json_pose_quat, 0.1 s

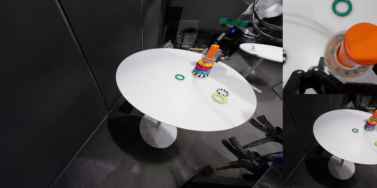R 656 -129 115, 6 49 -87, 98 -18 -3, 83. Camera 348 501 364, 62 -30 -73, -43 -90 1
{"arm": {"position": [0.656, -0.129, 0.115], "rotation": [0.176, -0.744, -0.616, -0.187], "gripper": 0.083}}

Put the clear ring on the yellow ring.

{"arm": {"position": [0.661, -0.128, 0.113], "rotation": [0.168, -0.741, -0.618, -0.200], "gripper": 0.062}}
